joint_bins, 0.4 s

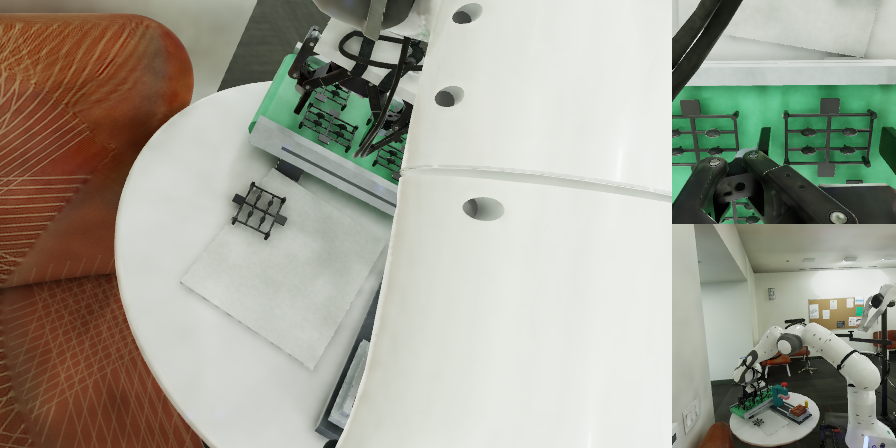R joints -10 51 -20 -88 21 135 -5, 628 -315 57, 0 0 -100, 57 83 -1, 79. Camera 0 197 702, 52 -50 -69, -30 -86 40

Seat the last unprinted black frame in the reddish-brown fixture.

134 115 123 116 127 127 144 227
